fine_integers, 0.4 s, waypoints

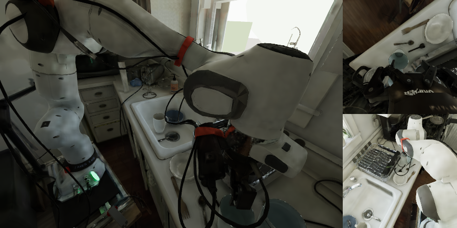R 252 -557 180, 0 0 -100, 75 66 0, 84. Camera -3 -599 553, 58 60 -54, 72 -70 0
25198,-55719,18044,12912,28624,-62,8409

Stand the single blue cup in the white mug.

24935,-57254,17205,13436,28362,27,4447
